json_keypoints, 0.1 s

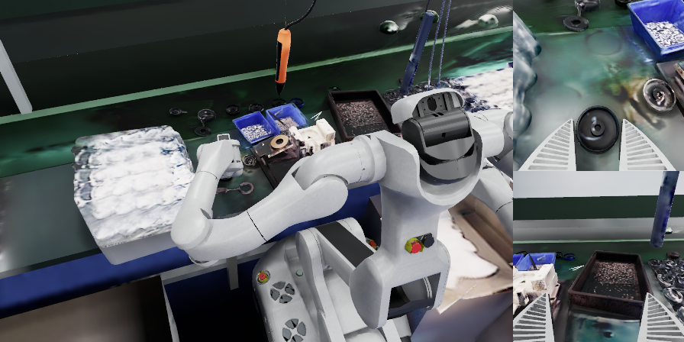R 356 -251 175, 93 1 -36, 0 -100 -3, 119. L 504 314 26, 60 -8 -80, -14 -99 0, 61. Camera -528 529 1081, 67 -22 -71, -31 -95 0
{"right": {"points": [244.1, -251.6, 218.4, 356.0, -181.0, 176.9, 356.0, -320.0, 173.3]}, "left": {"points": [432.7, 323.4, 122.3, 498.7, 273.5, 26.3, 509.9, 354.0, 26.6]}}

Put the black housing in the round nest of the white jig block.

{"right": {"points": [244.1, -251.6, 218.4, 356.0, -181.1, 176.9, 356.0, -319.9, 173.4]}, "left": {"points": [434.0, 324.2, 123.3, 500.9, 282.0, 27.3, 510.0, 347.1, 27.5]}}
